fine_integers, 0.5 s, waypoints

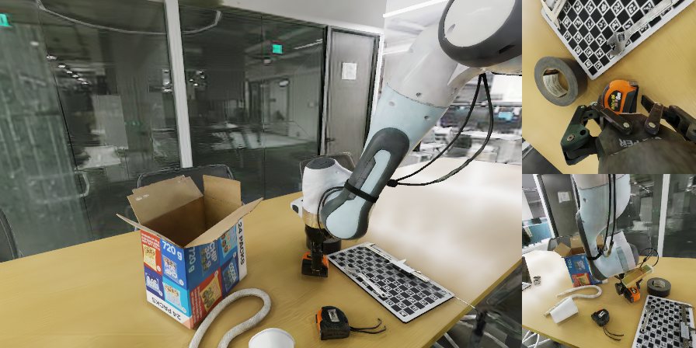R 610 11 39, 17 -14 -98, -79 58 -22, 88. Camera 58 430 526, 88 -38 -29, -40 -92 -2
60962,1147,3863,-13681,27146,-3147,8780

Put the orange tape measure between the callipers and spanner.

62287,639,2149,-14212,28061,-3,8772
